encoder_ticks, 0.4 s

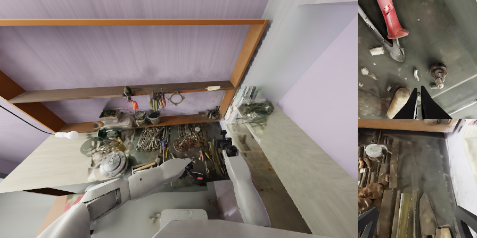R joints 5 -8 0 98 0 -40 0, 601 -284 200, 79 -8 -61, 1 -99 14, 89. L joints 28 30 -75 -94 -53 29 77, 387 24 80, 6 7 -100, -81 58 -1, 5. Torso joints -52. Base. Camera 155 61 924, 69 0 -73, 0 -100 0
2110,1958,2047,3162,2049,1589,2046,89,2365,2384,1200,978,1443,2377,2919,5,-52,0,0,2048

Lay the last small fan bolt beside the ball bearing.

2110,1958,2047,3162,2049,1589,2046,89,2339,2374,1186,994,1432,2383,2887,1,-52,0,0,2048
